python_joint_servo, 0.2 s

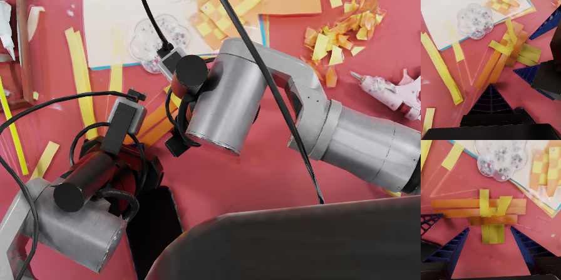R joints -48 -16 53 -84 -33 81 -60, 363 4 15, 21 14 -97, 55 -84 0, 98. L joints 1 22 -27 -116 10 63 83, 332 113 12, 51 -26 -82, -45 -89 0, 0. Camera 136 21 880, 22 -2 -98, -10 -99 0
right.servo_j([-0.846, -0.285, 0.928, -1.465, -0.578, 1.421, -1.046])
right.gripper.move(0.098)
left.servo_j([0.018, 0.391, -0.464, -2.024, 0.180, 1.094, 1.443])
left.gripper.move(0.000)

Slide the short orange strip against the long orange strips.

right.servo_j([-0.874, -0.277, 0.971, -1.453, -0.585, 1.410, -0.954])
